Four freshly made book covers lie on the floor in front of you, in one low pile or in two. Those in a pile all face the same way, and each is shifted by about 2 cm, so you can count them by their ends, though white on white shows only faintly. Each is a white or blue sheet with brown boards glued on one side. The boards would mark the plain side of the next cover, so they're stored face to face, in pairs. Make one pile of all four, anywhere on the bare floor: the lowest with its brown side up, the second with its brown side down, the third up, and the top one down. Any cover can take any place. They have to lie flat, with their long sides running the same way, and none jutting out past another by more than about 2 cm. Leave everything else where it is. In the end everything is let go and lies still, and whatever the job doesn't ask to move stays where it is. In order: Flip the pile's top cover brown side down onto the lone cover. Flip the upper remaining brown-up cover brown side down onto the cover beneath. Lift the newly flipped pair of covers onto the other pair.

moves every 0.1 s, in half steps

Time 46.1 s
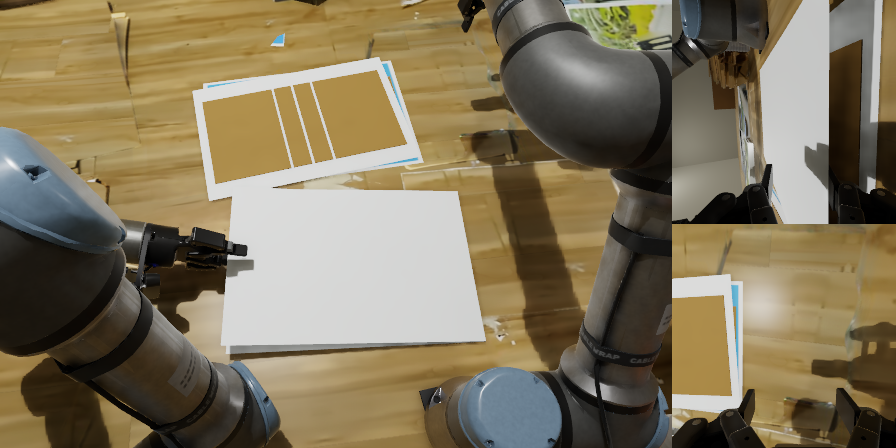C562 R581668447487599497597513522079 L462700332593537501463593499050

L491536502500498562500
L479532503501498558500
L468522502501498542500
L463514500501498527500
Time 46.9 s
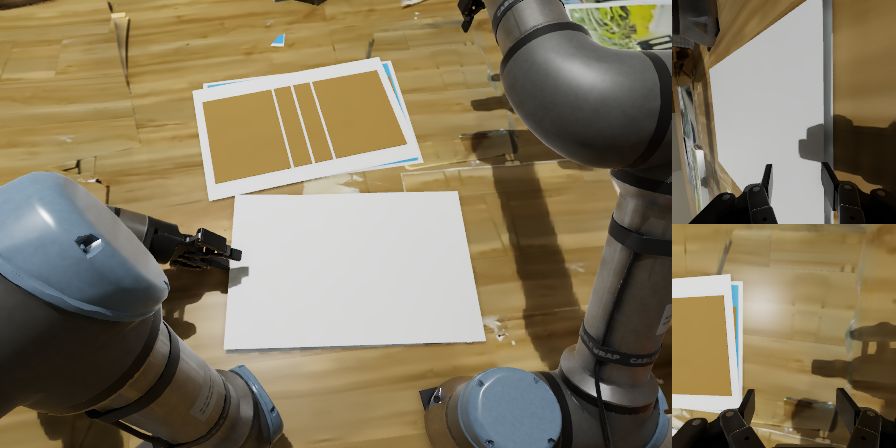C562 R581668447487599497597513522079 L456705332578562501438578499050

L463460500499500527515
L473444501499500541530
L481436501500500554530
L485436502500500546520
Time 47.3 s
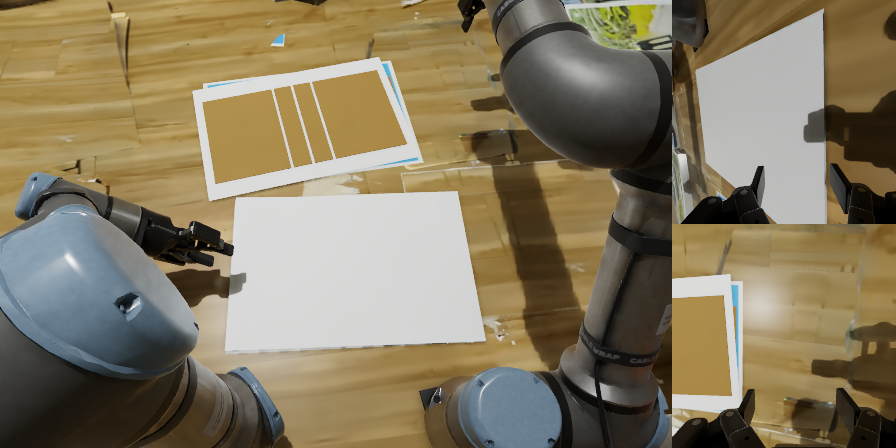C562 R581668447487599497597513522079 L452700332571571500429571499065

L487438503499498533515
L485438502501498519505
L481436501499498510500
L485452500474464503500
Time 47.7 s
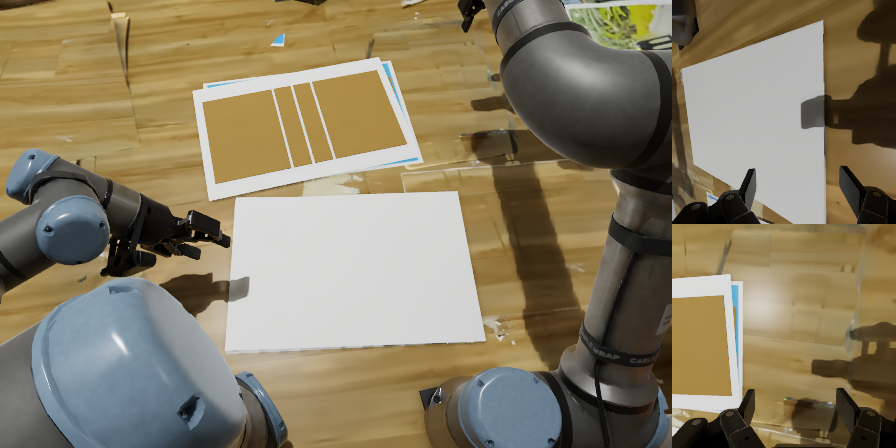C562 R581668447487599497597513522079 L451693332561579501421561499080

L489466501446428502500
L492480500421394500500
L496490501405372499500
L496494501395360499500
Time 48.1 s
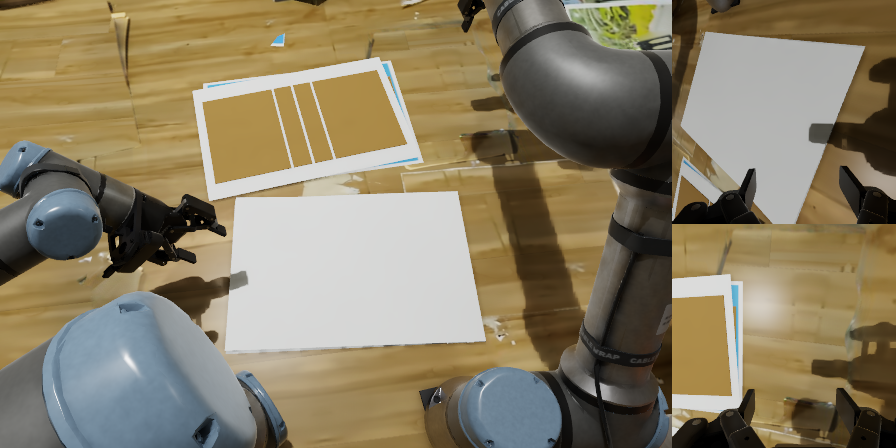C562 R581668447487599497597513522079 L450689332560580501429554454080

L498496501391354498500
L498498501388350499500
L498498501385346498500
L498498501382342499500
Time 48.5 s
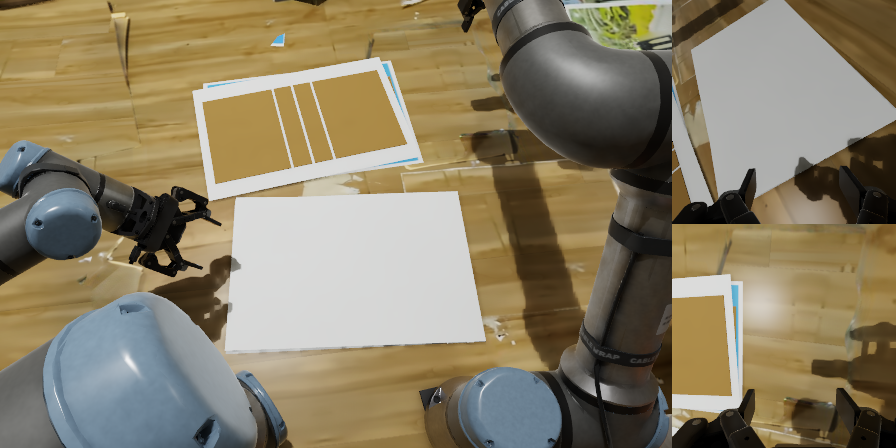C562 R581668447487599497597513522079 L450688332560580501464528411080

L498500501380338499500
L498500501376334498500
L498500501374330499500
L498500501370328498500
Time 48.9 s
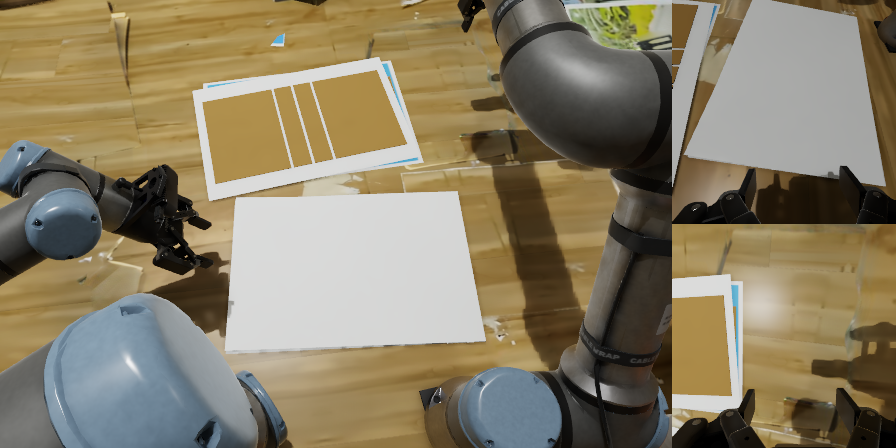C562 R581668447487599497597513522079 L449688332560580501525482405080

L498500499368324498500
L498500499364320497500
L498500499362316498500
L498500499387348498500
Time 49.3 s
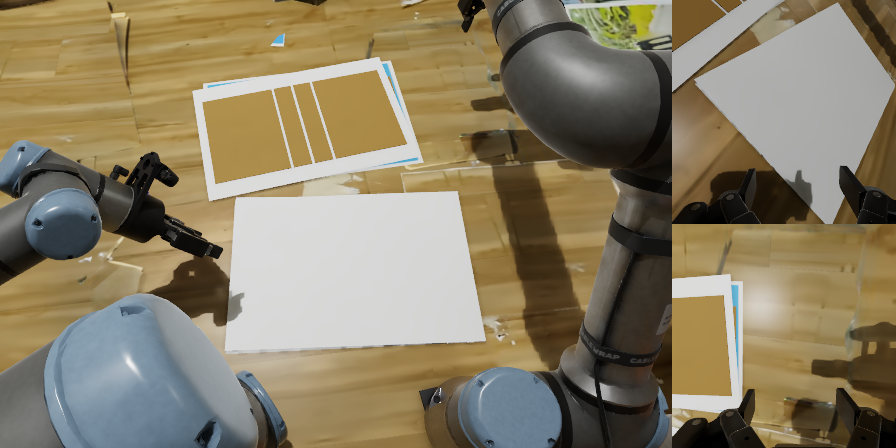C562 R581668447487599497597513522079 L449688332560580501568449448080

L498500501411380499500
L498500501434412499500
L498500501459444499500
L498500501477470500500
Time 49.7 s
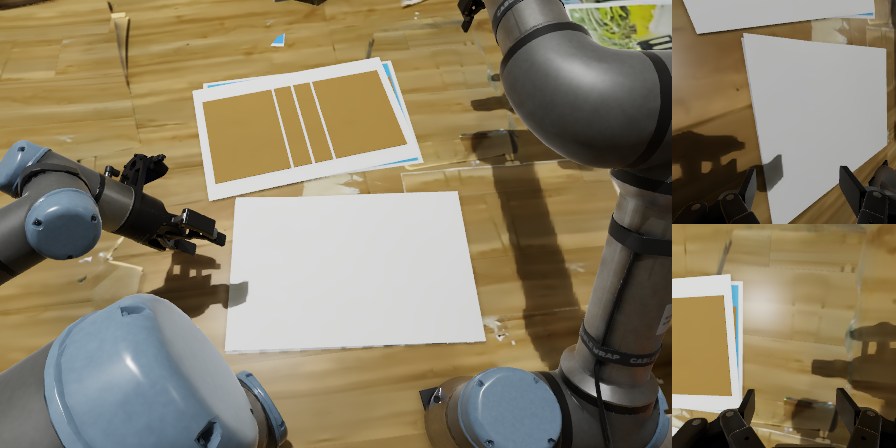C562 R581668447487599497597513522079 L449688332560580501580440495080

L498500501490486499500
L498500501496492501500
hold
hold
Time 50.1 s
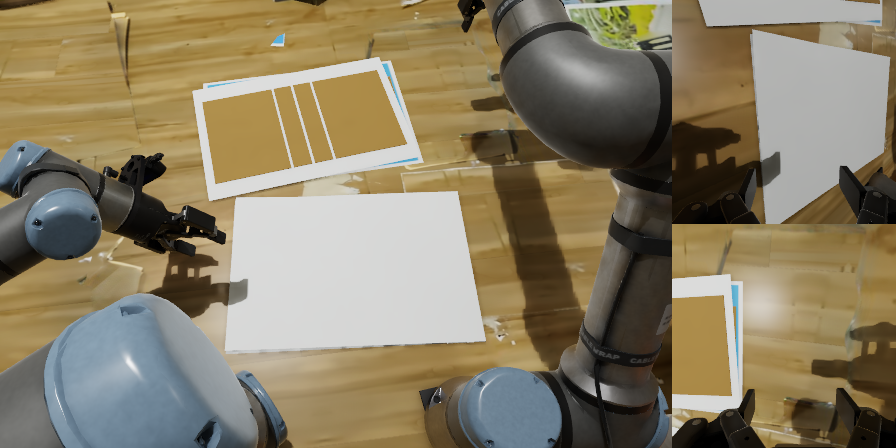C562 R581668447487599497597513522079 L449688332560580501580440501080

hold
hold
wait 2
L494500509499502502500
L478504537495500509500
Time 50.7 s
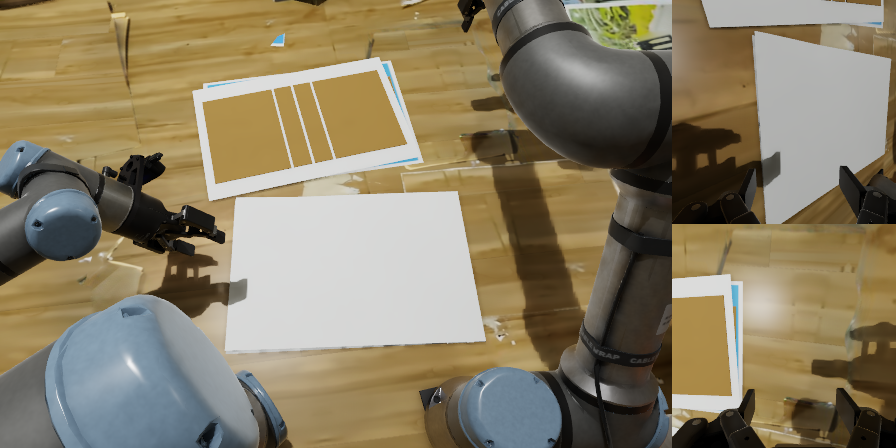C562 R581668447487599497597513522079 L449688333560580502580440502080

L453510583489498518500
L428520638486496529500
L412534698483490541500
L408552751483486549500
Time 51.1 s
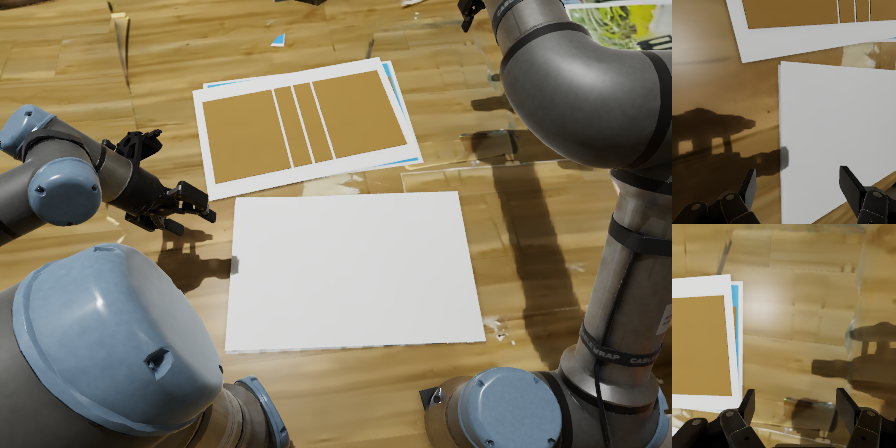C562 R581668447487599497597513522079 L441690347551586498586450506080

L429546709487488542500
L442562737492484545500
L460576756496480546500
L475564707498482537500
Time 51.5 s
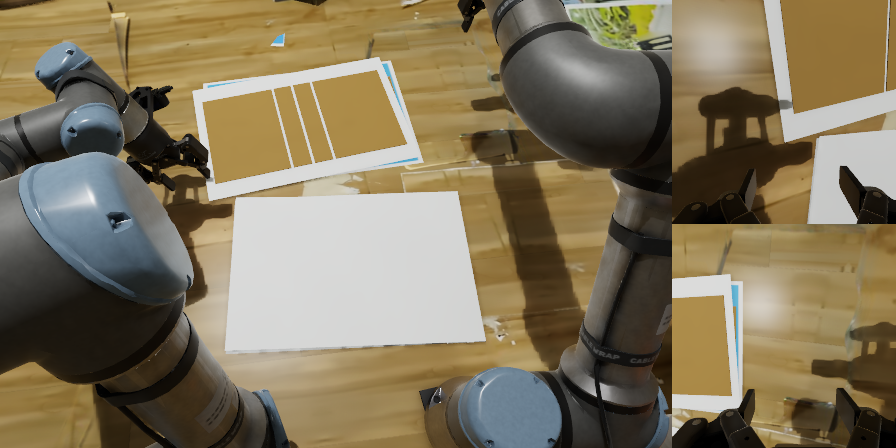C562 R581668447487599497597513522079 L433697375533594496594467514080

L490576723502480538500
L506580717507478535500
L517580706508480533500
L521570669509482527500
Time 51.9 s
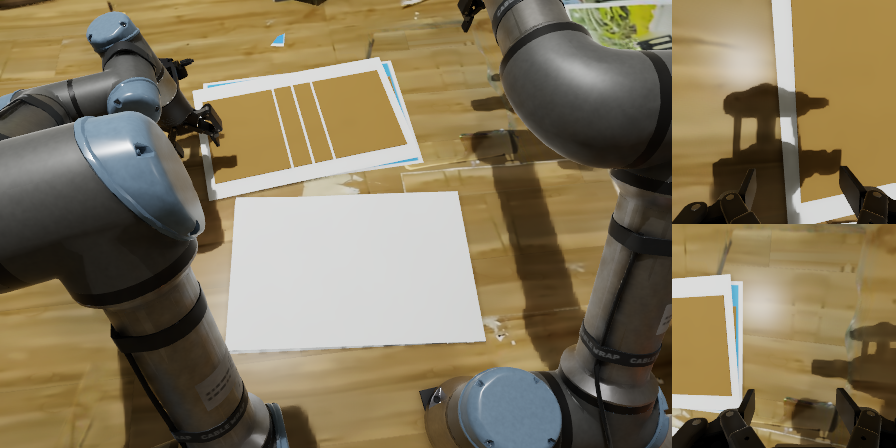C562 R581668447487599497597513522079 L432706401519598500596481522080

L521550615506488518500
L514532570503492511500
L511518536503496505500
L506510518
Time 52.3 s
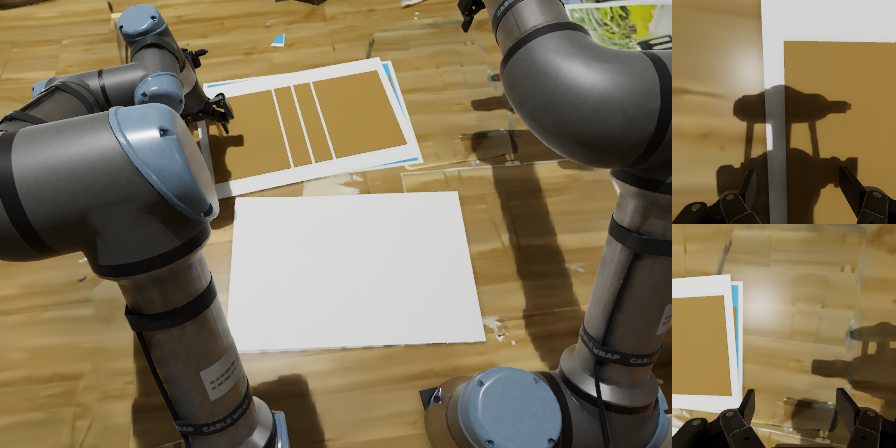C562 R581668447487599497597513522079 L433711411513599503596487525080

L504504509
L503502505
L503502503
hold
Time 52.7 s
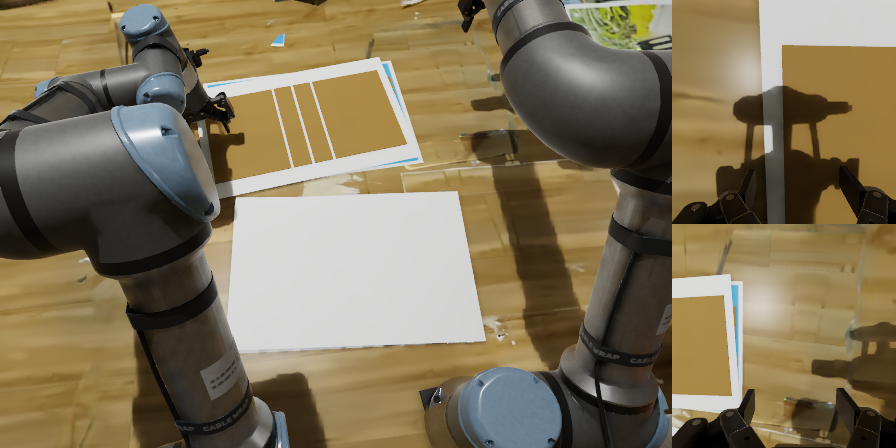C562 R581668447487599497597513522079 L434711412513599504596487525080

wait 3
R479520503
R424574506
R350644503500498500500
R278712486500496500500
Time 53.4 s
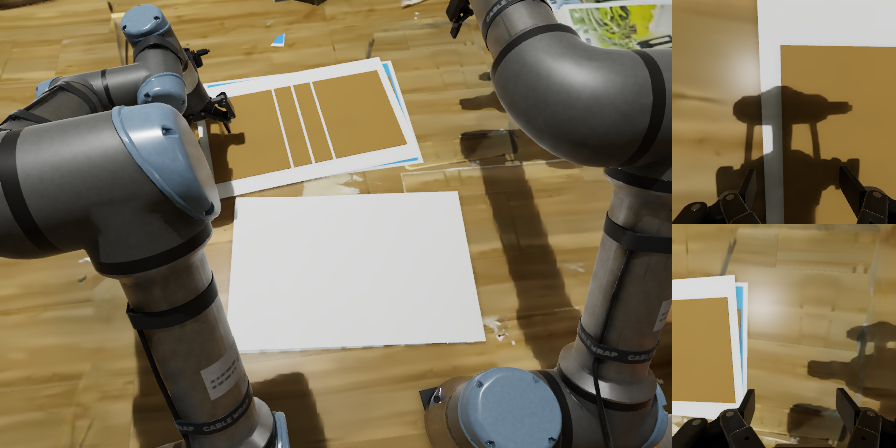C562 R573675448488599497597513522079 L434711412513599504596487525080

R308686484
R356640480
R345652460498496499500
R337660444
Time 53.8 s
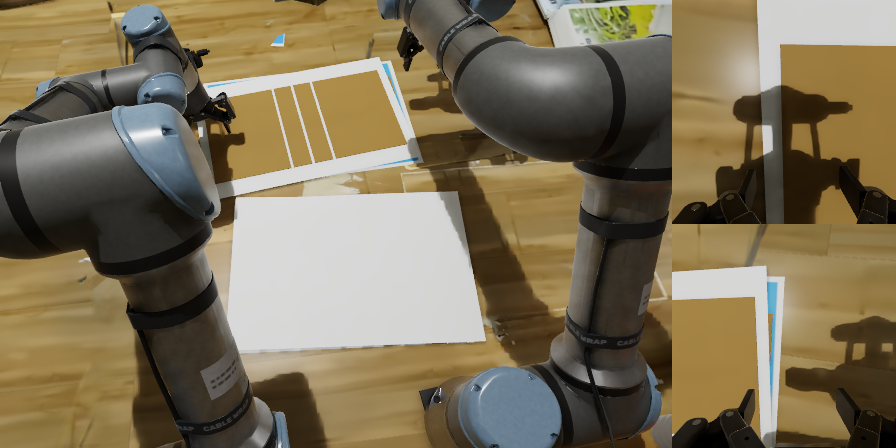C562 R552695446488599497596513524079 L434711412513599503596487525080

R344652440498496499500
R381616449
R425576463
R460542479
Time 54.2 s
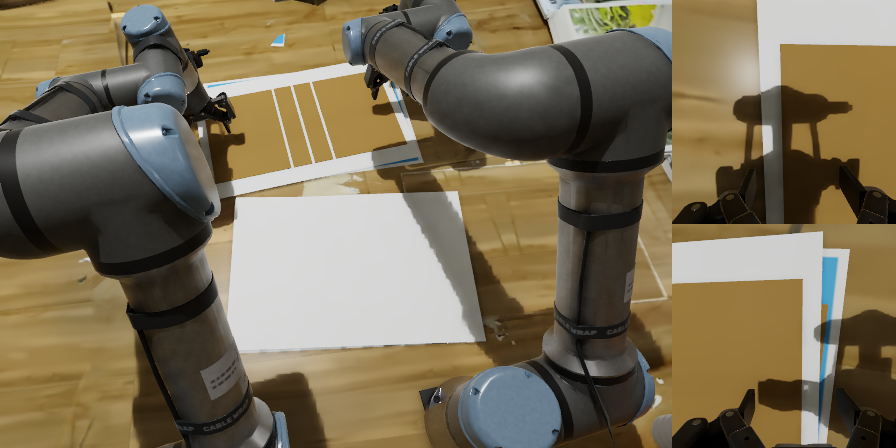C562 R536710440488599496596513525079 L434711412513599504596487525080

R480522488
R491512494
R497506497
R499504498
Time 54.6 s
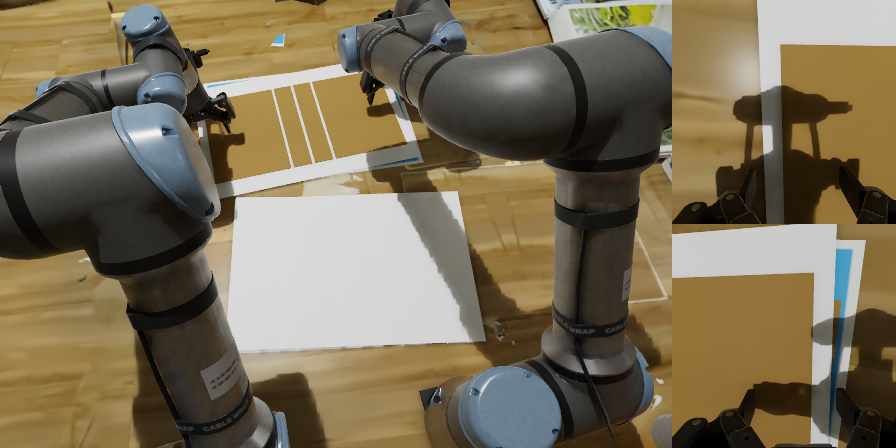C562 R535712439488599496596513525079 L434711412513599504596487525080

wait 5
R501502502 L502504501
R504504501 L502510501
R504506501 L503512503
R503506503 L504514501
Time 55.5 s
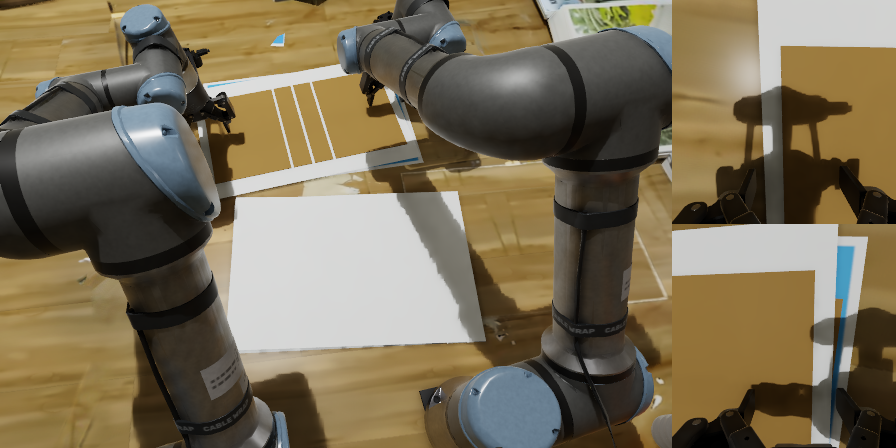C562 R535713438488599496596513525079 L434711412513599504596487525080

R503508503 L504518501
R501510502 L504518499
R501510502 L504516499
R502510501 L504516499
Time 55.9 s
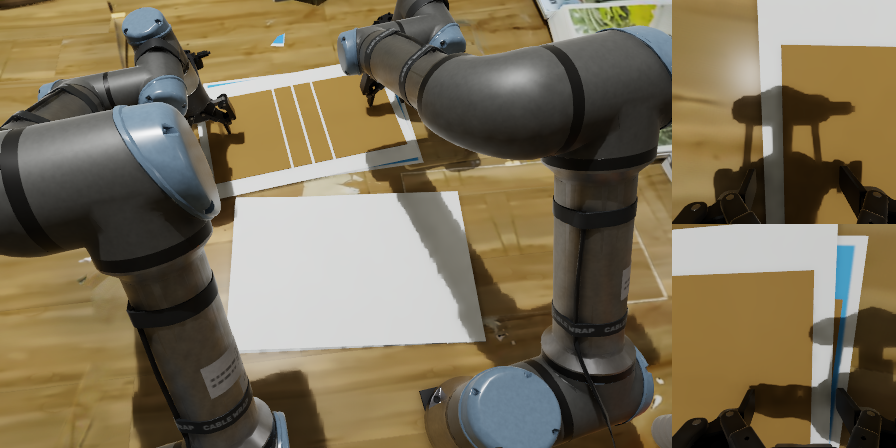C562 R535714439488599496596513525079 L434713413513599504596487525080

R502510501 L504514499
R502508501 L504514499
R502508501 L502512499
R500506500 L502510499
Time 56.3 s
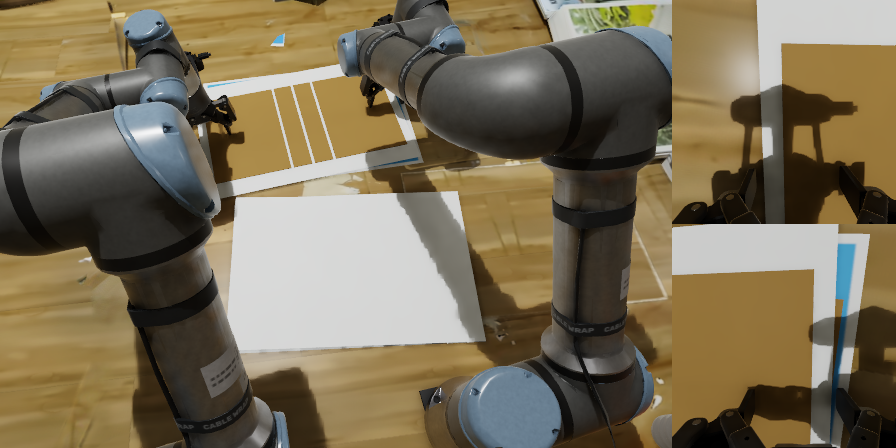C562 R535715439488599496596513525079 L434714413513599504596487525080

R500504500 L502510499
L502508499
L502506499
L504506499
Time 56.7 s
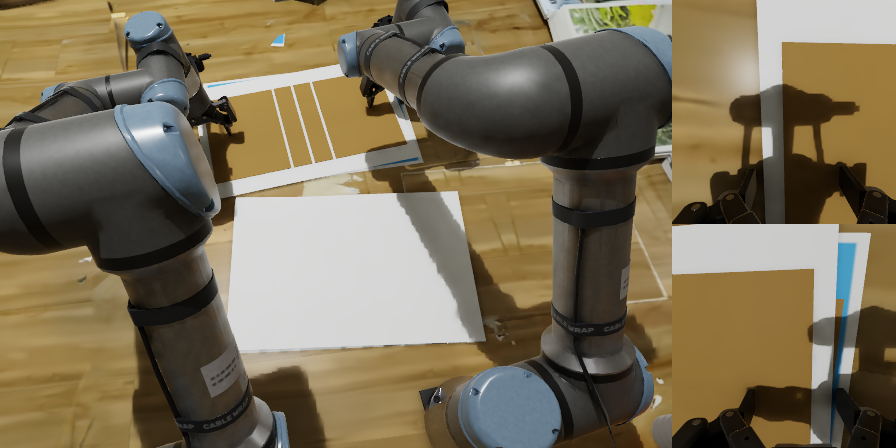C562 R535715439488599496596513525079 L434715413513599504596487525080

R498502499 L506504500
R496500499 L508502500
R494500498 L508500502
R492500498 L508500502
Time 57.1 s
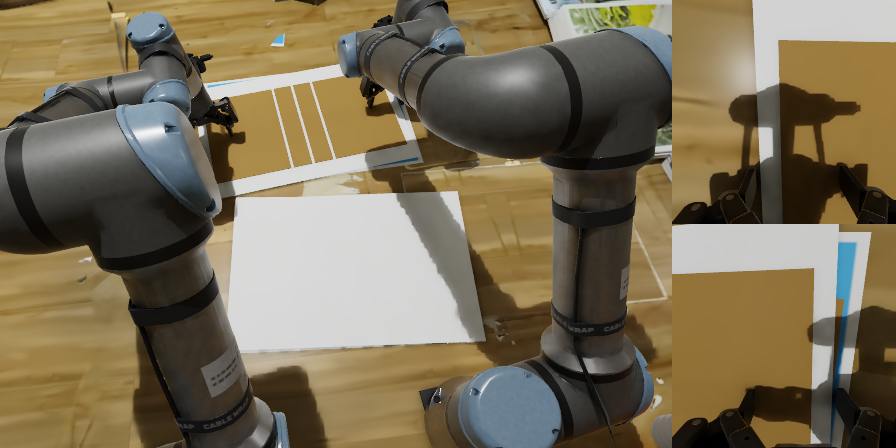C562 R535715439488599496596513525079 L435715413513599504596487525080

R492500498 L508500502
R492500498 L508500502
R492498498 L508500502
R490498497 L508500502
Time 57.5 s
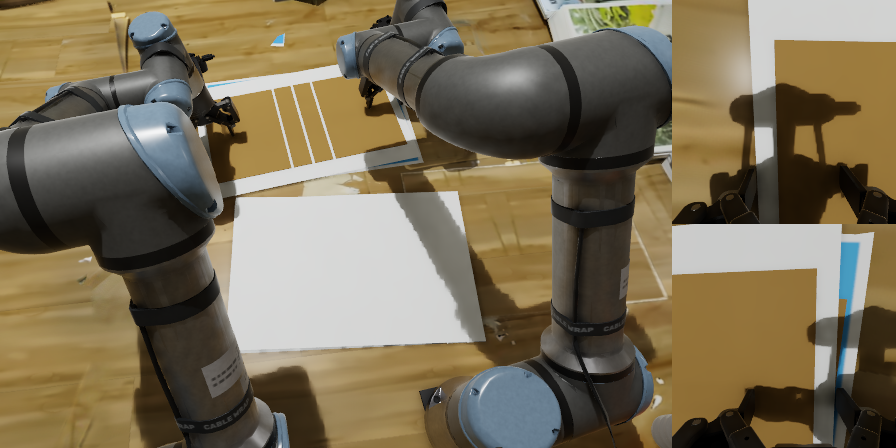C562 R534715439488599496596513525080 L436715413513599504596487525080

R491498495 L510500503
R491498495 L508498502
R493498496 L506498502
R495498497 L504500501
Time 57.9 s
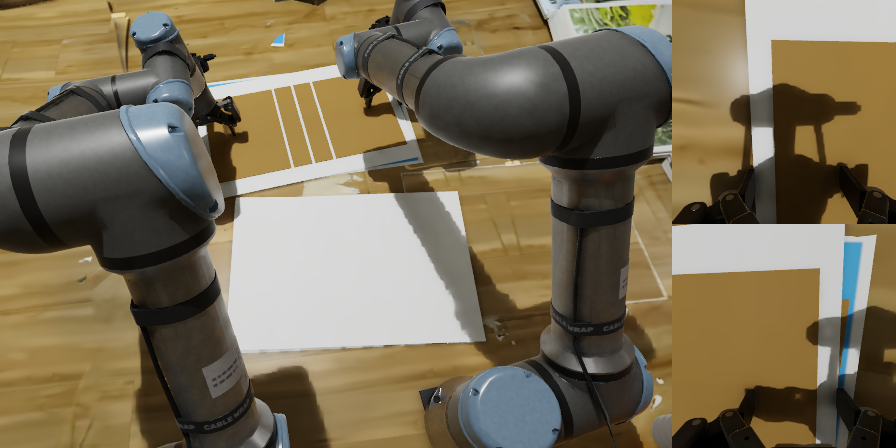C562 R534715439488599496596512525080 L436715413513599504596487525080

R495498497
R495498497
R495498497
R495498497
R495498497
R495498497
R495498497 L504494501
R495498497 L504490501501500496500
R495498497 L504482501503500490500
R494498498 L504476501504500485500
R494498498 L504468501506500477500
R494498498 L504462501508500471500
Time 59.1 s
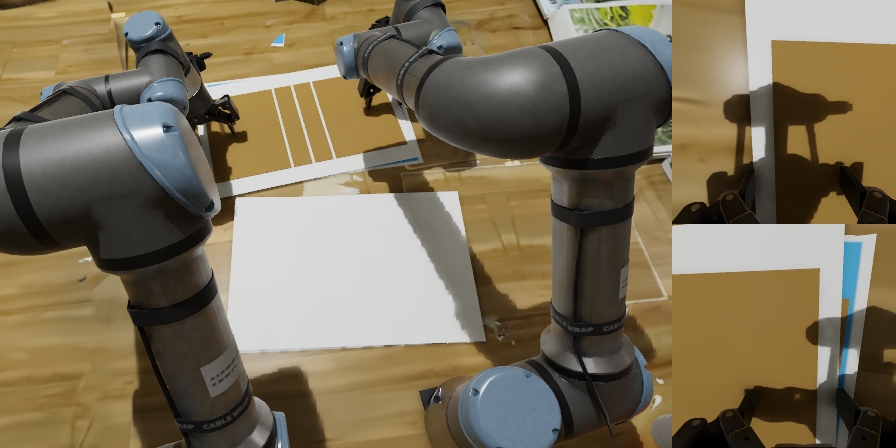C562 R534715439488599497596512525080 L436714413518598505595482525080

R494498498 L504460501509500467500
R494498498 L504460501510500463500
R494498498 L501460502511500459500
R494498498 L501462502511500458500
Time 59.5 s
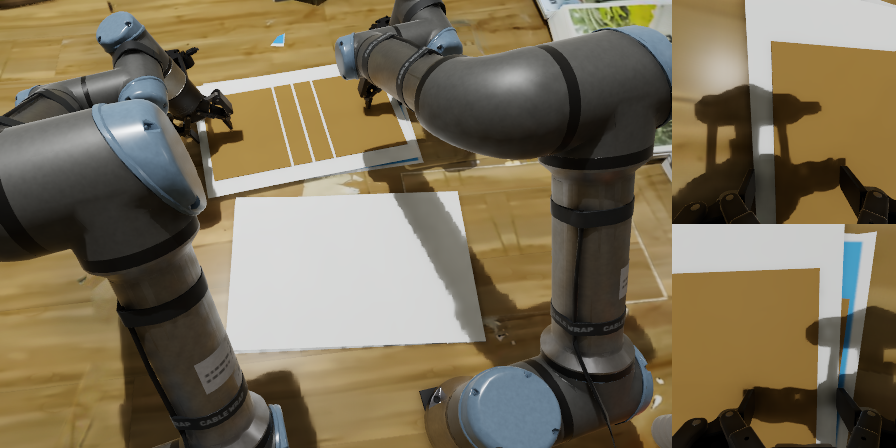C562 R534715439488599496596512525080 L437710413532595508591467524080

R494498498 L499462502512500456500
R494498498 L499462502514500456500
R494498498 L498462501514500454500
R494498498 L498462501514500454500
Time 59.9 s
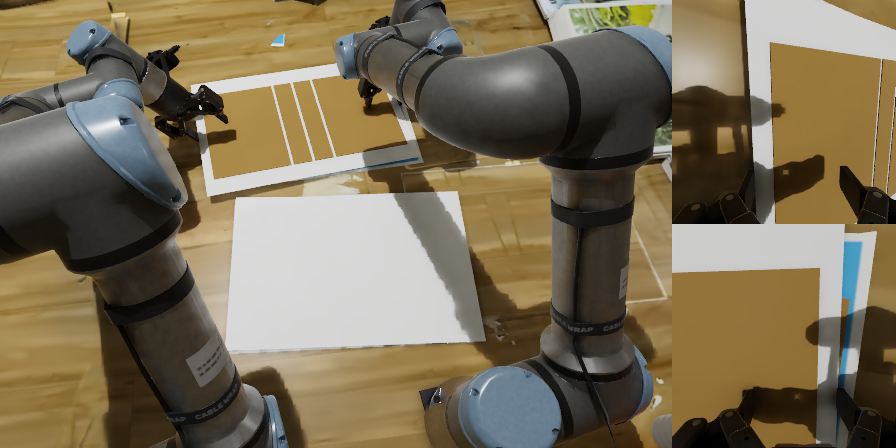C562 R534715439488599496596512525080 L436706413548587512584450522080

R494498498 L496462499515500450500
R494498498 L494462498514500448500
R494498498 L490464497515500444500
R494498498 L488466499516500440500
